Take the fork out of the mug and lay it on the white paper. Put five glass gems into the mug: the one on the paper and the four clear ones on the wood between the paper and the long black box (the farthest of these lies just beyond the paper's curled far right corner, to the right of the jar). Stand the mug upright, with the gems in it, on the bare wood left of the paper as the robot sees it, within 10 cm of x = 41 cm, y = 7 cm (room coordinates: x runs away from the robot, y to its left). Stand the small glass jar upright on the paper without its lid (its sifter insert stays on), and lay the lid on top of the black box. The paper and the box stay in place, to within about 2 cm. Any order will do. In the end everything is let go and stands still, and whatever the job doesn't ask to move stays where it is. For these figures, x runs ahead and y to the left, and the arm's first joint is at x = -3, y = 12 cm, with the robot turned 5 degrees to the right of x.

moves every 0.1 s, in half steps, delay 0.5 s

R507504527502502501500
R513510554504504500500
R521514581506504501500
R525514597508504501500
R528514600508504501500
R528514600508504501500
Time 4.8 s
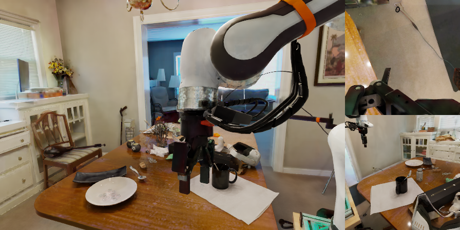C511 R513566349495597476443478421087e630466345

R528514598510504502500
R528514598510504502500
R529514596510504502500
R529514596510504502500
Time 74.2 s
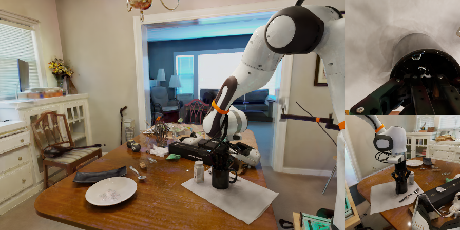C511 R558619465503600501434501575015e584475382

hold
R500500500500500500514
R500500500500500500505
R500500500500500500505
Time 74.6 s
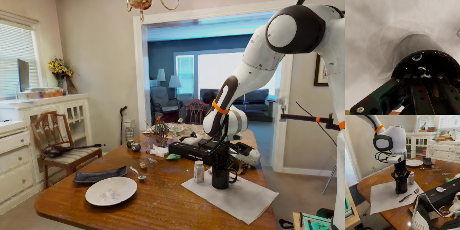C511 R558619465503600501434501575015e585475382

hold
hold
hold
hold
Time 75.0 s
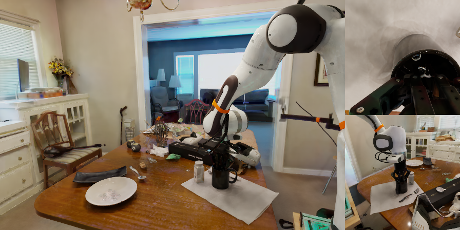C511 R558618465502600501434501575022e585475382

hold
hold
hold
hold
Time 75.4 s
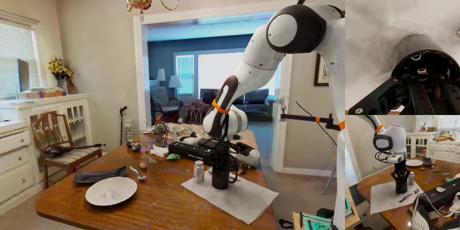C511 R558618465502600501434501575019e585475382

R500472500
R500444500
R500418500500500500507
R503402499499502497507
R498416523499504497506
R494436548500504496500
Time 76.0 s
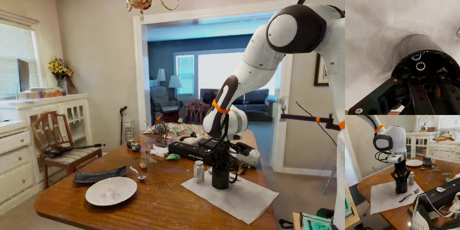C511 R558618465502600501434501575019e586474381

R492466573501504494500
R492488593502504490500
R489508603500502489500
R488522611501500487500
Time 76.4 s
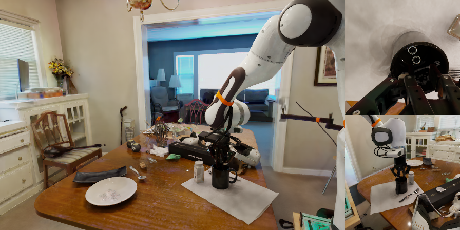C511 R557607466500600501433499574027e591471378

R485536612501500487500
R482548610500500489500
R480560603499500488500
R482568599499500488500
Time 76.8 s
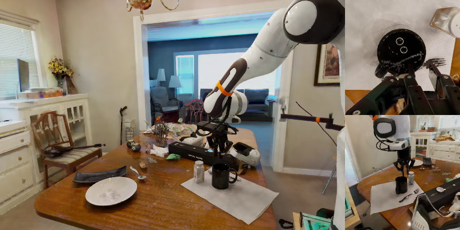C511 R556600474499600502434498575027e592471378

R482576595499498488500
R482582590500498491500
R481584586500498491500
R483580578499498493500
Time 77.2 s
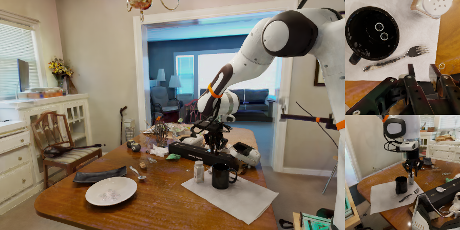C511 R554603489501600504435498576027e583478387

R484568565499498493500
R486562551499500493500
R487556540
R489550530
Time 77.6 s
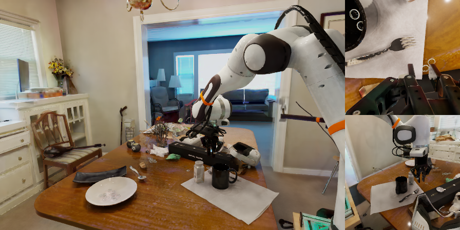C511 R552611499503600504434499576027e576486395

R489542524
R492538518
R493536515
R492536512
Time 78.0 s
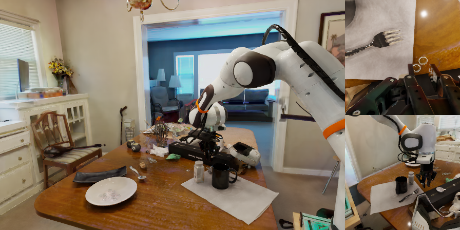C511 R551620507505600505434500576027e572495402

R493536510
R493538510
R492534512
R494528513
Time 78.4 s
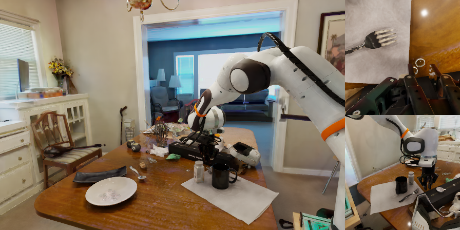C511 R551624508505600504435500576027e570499404

R493524515
R493520515
R493518515
R493518515
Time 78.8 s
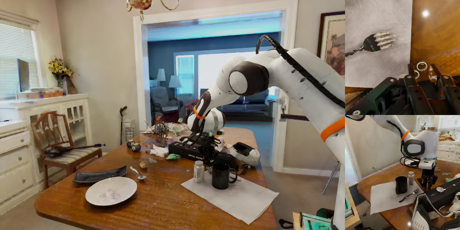C511 R551626508505600503435501576027e570500405

R494518513
R497514512
R499508508
R500502504
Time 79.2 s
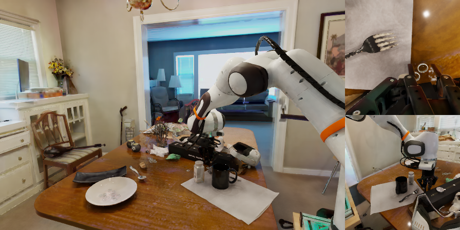C511 R551627508506600503435502576027e570501406

hold
R501494498
R499494497
R500496496
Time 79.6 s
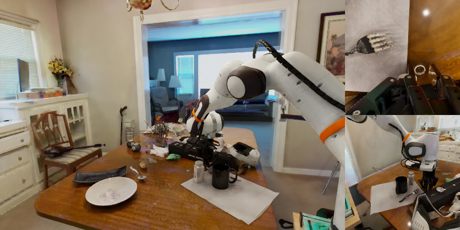C511 R550630509507600504434502575027e569503407

R500496496
R501496494
R501496494
R501496494
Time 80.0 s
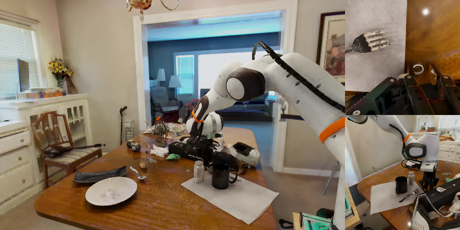C511 R550630510507600504434501575027e568504407

R501496494
R501496494
R501496494
R501498494
R501500494
R501500494
R500500496
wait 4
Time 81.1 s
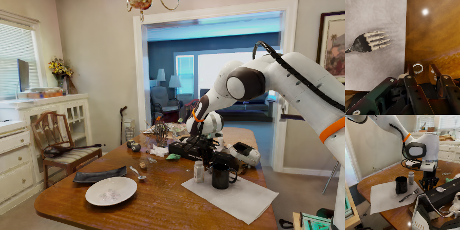C511 R550629510507600504434501575027e569504407

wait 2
R502506501
R501512503
R499518502
R498520504
R499522506
R500520509
R500518511
R499516513
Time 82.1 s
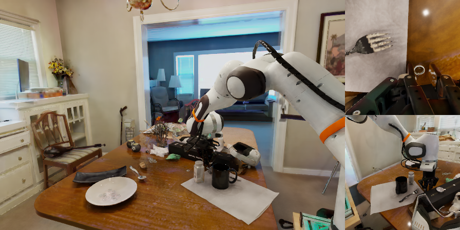C511 R550630509507600504434502575027e569503407

R499514513
R499512513
R499510513
R498506510
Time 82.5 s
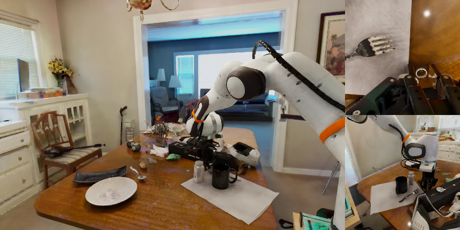C511 R550631508507600503434502575027e568504407

R498502510
R499500506
R500500504
hold
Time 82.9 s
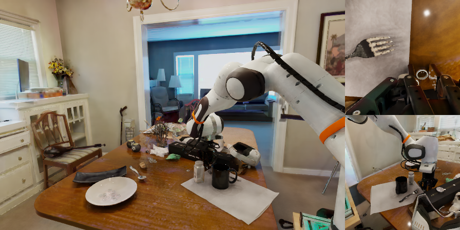C511 R550632508507600503434502575027e568504407

hold
hold
hold
hold
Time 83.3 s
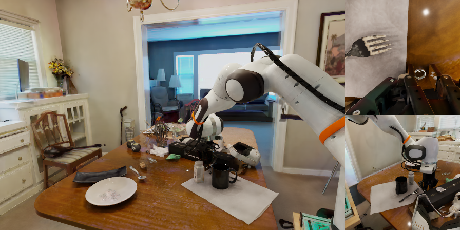C511 R550633510507600504434501575027e568505408

R499500497500498500473
R499500497500498500473
R499500497500498500476
R502500496500500500485
R502500496500500500486
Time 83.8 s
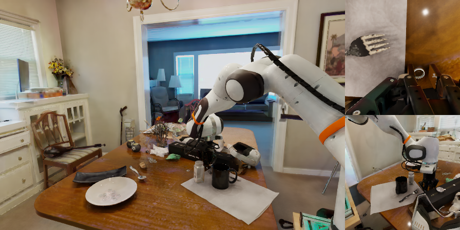C511 R550633510507600504434501576027e568505408

R502500496500500500486
hold
hold
hold
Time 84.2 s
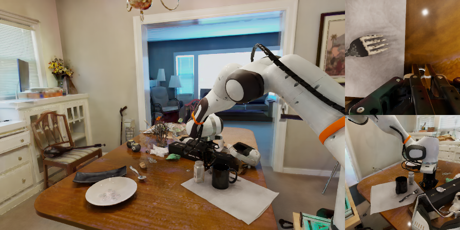C511 R550633510506600504434501575014e568505408

hold
R503474493
R503448488
R507428470
R511412450497500501490
R516410430
R520412415
R524418408496498500490
R525422406
R525422406496500500490
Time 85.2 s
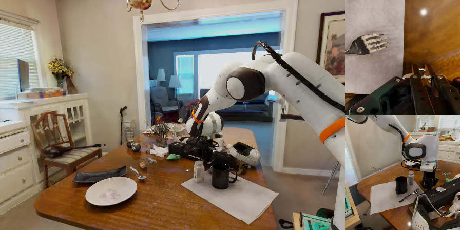C511 R549629510505600505435500576014e569503406

R526424408
R525428406497502501490
R524432403
R525442400497502503490
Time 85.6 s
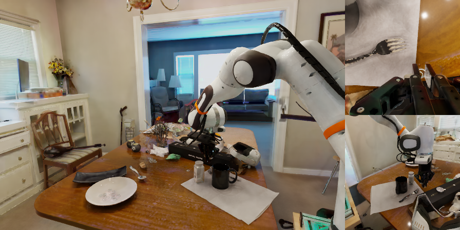C511 R550618500504600504434500575014e573491398

R524452397
R524466397
R523476401
R521488404
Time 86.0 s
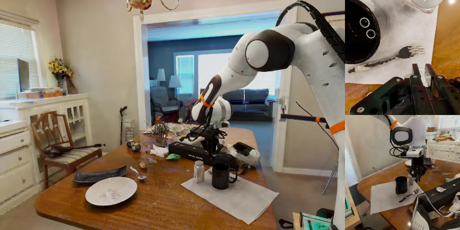C511 R552610490504600503433501575014e578483390

R520496410
R516518435
R512532459
R509530480
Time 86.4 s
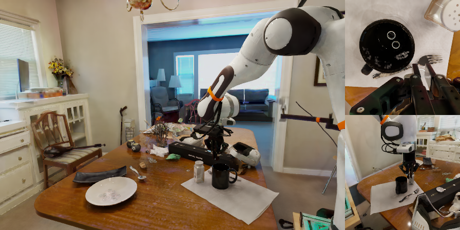C511 R555605477504600501433502575014e586475382

R504532495
R498532505
R496532509
R497532512
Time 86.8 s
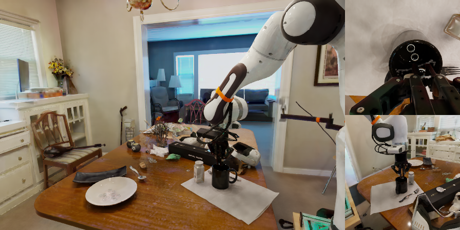C511 R557608465503600501433502574014e592471378

R499522513
R499518513
R499516513
R499516513
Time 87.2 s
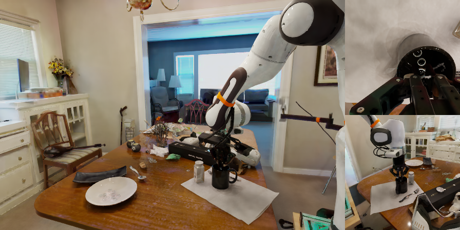C511 R558613463503600501435501576014e590472378

R501516513
R501514513
R501508513
R498502514
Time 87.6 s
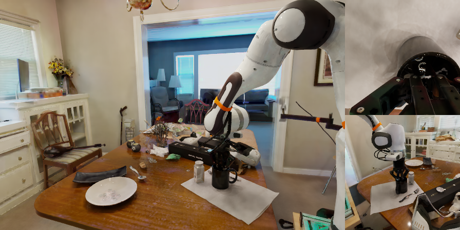C511 R558616463503600501435501576014e587473380

R499500513
R499500513
R499500513
R498498510
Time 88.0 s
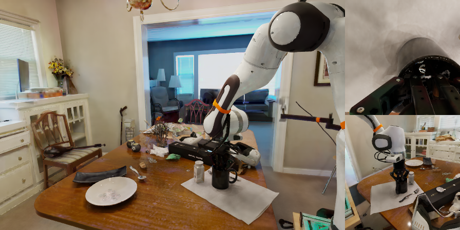C511 R558619463503600501435501576014e586474381

R499498506
R499500502
hold
R500500500497500501514
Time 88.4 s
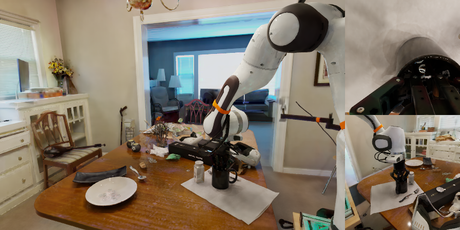C511 R558619464503600501434501575014e585475381

R500500500497500501505
R500498500498500499505
hold
R500500496
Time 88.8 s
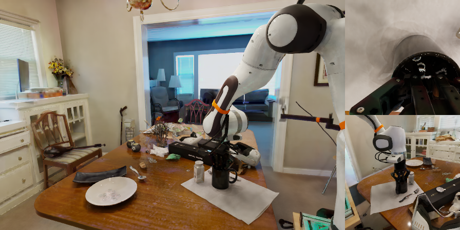C511 R558619465503600502434501575014e585475381

R500500496
R500500496
hold
hold
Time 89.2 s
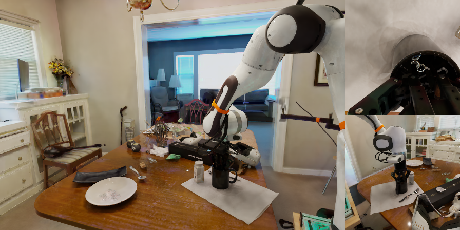C511 R558619465502600502434500575019e585475382

hold
hold
R501472498
R503444499
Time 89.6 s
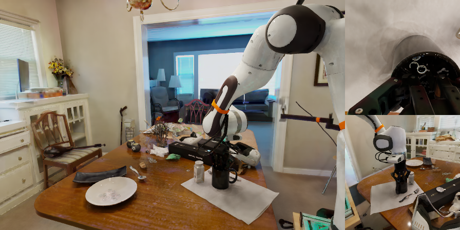C511 R558619465503600501434501575019e585475382

R500416500502502501507
R499398497500504504507
R497408516500504504507
R496428538501504503500
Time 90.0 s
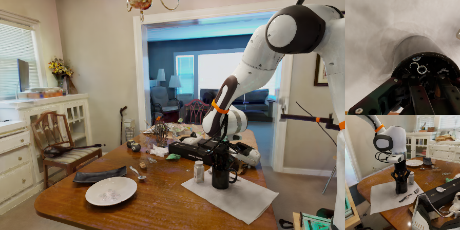C511 R558619465503600501433502575019e585474381

R495458561503502499500
R494484578
R495506590504500495500
R494522596504500495500
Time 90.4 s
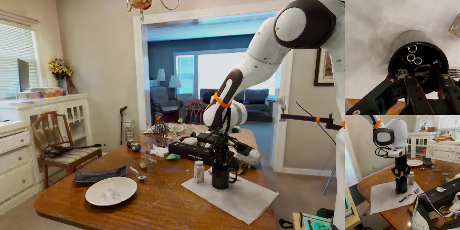C511 R557608467504600501433502574026e589472379

R492538597502500495500
R488546595502498495500
R487554593
R487558593502498496500
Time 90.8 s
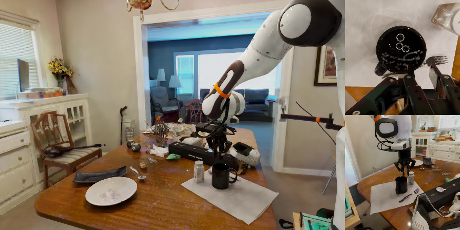C511 R556601476504600503434500575028e589473380

R488560591502498496500
R487560593
R486558590503498497500
R487554584
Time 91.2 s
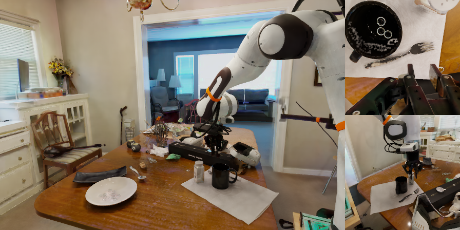C511 R556606489507600505434501575028e581480387

R488542567
R490540552
R490536542502498501500
R492534533
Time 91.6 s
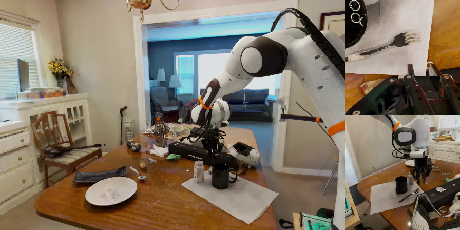C511 R555613499509599506434501575028e574488395

R491528525
R492524518
R493520515
R494520513
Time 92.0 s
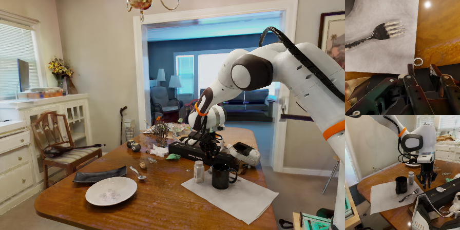C511 R554620508511599507434502575028e570496401

R497520512
R497520512
R496516514
R495512515502498505500
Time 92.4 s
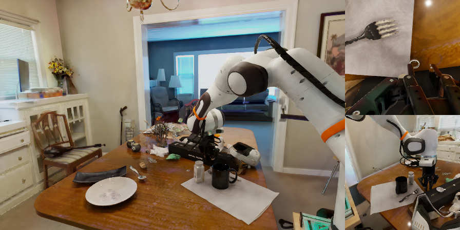C511 R553624510513599507434503575028e568500404

R495506515504498506500
R495504515504498506500
R494502513504500506500
R494502513504500506500
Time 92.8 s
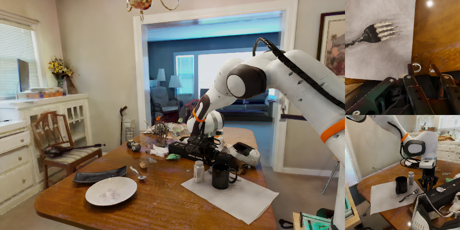C511 R554627509513599506434504575028e568502405

R497502512
R499502508
R500502504
hold
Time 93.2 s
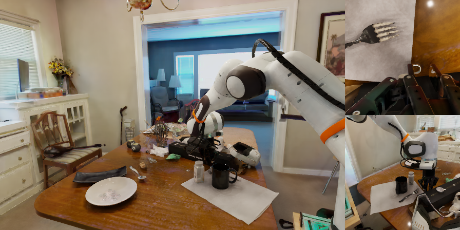C511 R553628510512599506434503575028e568502405

hold
hold
hold
hold
